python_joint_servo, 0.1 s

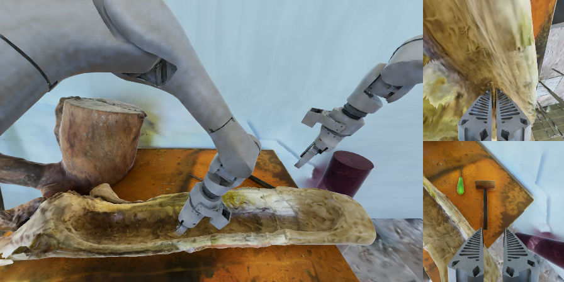R joints 83 -69 -156 -110 69 -53 31, 380 -343 206, 31 17 -94, 74 -66 12, 60. L joints -49 -12 134 -110 -90 63 -21, 195 135 39, 4 48 -88, -96 28 10, 8. Base. Camera -117 24 581, 87 -1 -50, -1 -100 1
right.servo_j([1.455, -1.199, -2.727, -1.927, 1.213, -0.926, 0.545])
right.gripper.move(0.060)
left.servo_j([-0.860, -0.211, 2.346, -1.912, -1.570, 1.104, -0.371])
left.gripper.move(0.008)
base.move(0.000, 0.000, 0.000)

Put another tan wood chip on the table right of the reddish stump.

left.servo_j([-0.867, -0.209, 2.342, -1.916, -1.567, 1.103, -0.378])
left.gripper.move(0.005)
